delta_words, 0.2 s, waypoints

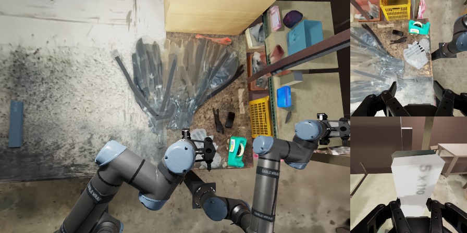R 834 736 2, 86 52 2, 2 -1 -100, 59. L 162 741 -70, 28 96 1, 1 0 -100, 87. Camera 1197, 15 99 7, 99 -15 0

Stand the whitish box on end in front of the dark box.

R down 6 tipaway 0 close 40 L right 0 open 1
